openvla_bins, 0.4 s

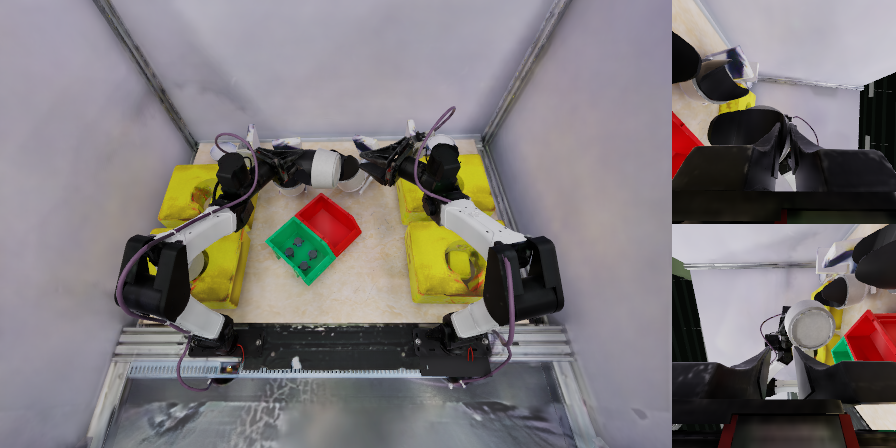R 75 -163 734, -80 -50 33, 4 51 86, 35. L -99 -187 780, 60 -69 41, -9 -57 -82, 13. Camera 857, -3 -49 -87

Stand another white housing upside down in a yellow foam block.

128 128 128 128 128 128 107 128 127 128 128 129 128 0
